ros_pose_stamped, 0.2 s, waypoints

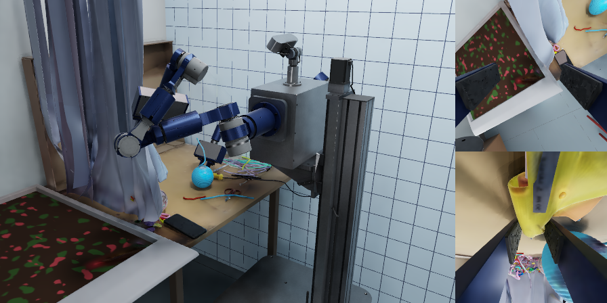R 530 -106 19, 4 59 -81, -100 6 0, 30. L 262 470 428, 50 -4 -87, -51 -82 -25, 86. Camera -709 1386 853, 55 -76 -34, -81 -58 0
right_pose: {position: {x: 0.5296, y: -0.1058, z: 0.0191}, orientation: {x: -0.651, y: 0.693, z: 0.211, w: 0.226}}
right_gripper: {position: 0.0299}
left_pose: {position: {x: 0.2622, y: 0.4705, z: 0.4278}, orientation: {x: -0.920, y: 0.294, z: -0.253, w: 0.056}}
left_gripper: {position: 0.0860}

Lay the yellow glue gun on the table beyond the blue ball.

right_pose: {position: {x: 0.5296, y: -0.1065, z: 0.0195}, orientation: {x: -0.651, y: 0.693, z: 0.212, w: 0.226}}
right_gripper: {position: 0.0000}
left_pose: {position: {x: 0.2622, y: 0.4705, z: 0.4278}, orientation: {x: -0.920, y: 0.294, z: -0.252, w: 0.057}}
